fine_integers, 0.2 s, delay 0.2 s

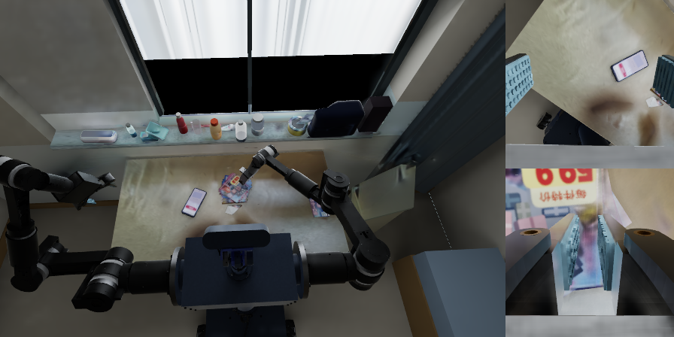R 561 -24 36, 21 19 -96, 69 -72 0, 14. L 301 485 499, 32 -1 -95, 61 -76 21, 84. Camera -133 -28 1413, 49 -3 -87, -5 -100 1
56149,-2406,3567,-27984,-11186,-4025,1388,30076,48529,49902,28045,10244,4479,8440

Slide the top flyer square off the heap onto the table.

56157,-2375,2498,-27970,-11208,-4056,1594,29972,48534,49701,28051,10259,4449,8440
